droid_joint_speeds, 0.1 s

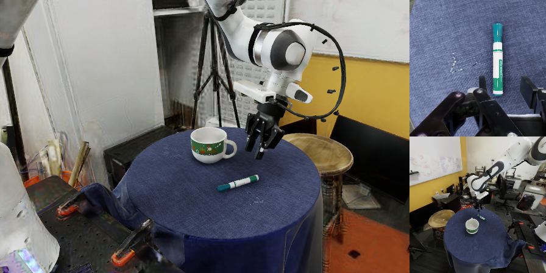R joints -31 42 17 -95 -10 114 16, 558 -155 106, -34 16 -93, 47 88 -2, 46. Camera -44 -475 501, 69 57 -46, 62 -78 -3

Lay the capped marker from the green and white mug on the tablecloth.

[-0.01, -0.01, 0.00, -0.02, -0.01, 0.02, -0.01, 0.48]
